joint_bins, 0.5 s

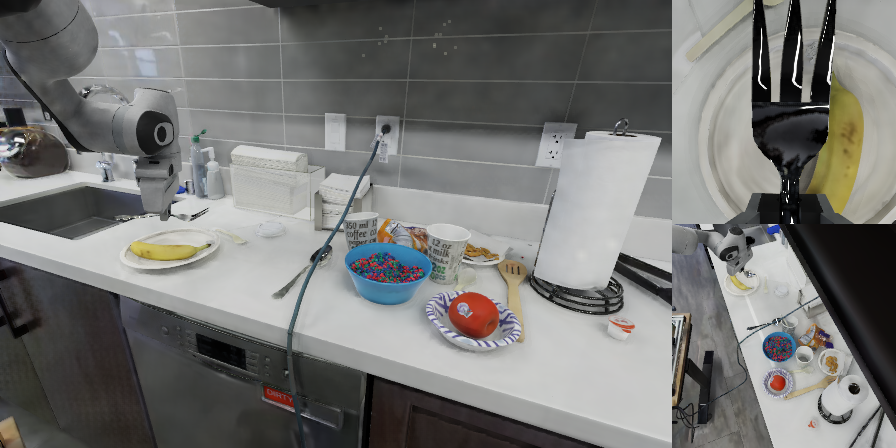R joints 41 29 1 -103 6 132 121, 473 447 97, -7 6 -100, -61 -79 0, 10. Camera 137 -371 400, 72 58 -38, 64 -77 1

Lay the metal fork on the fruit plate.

129 130 128 131 129 128 131 8
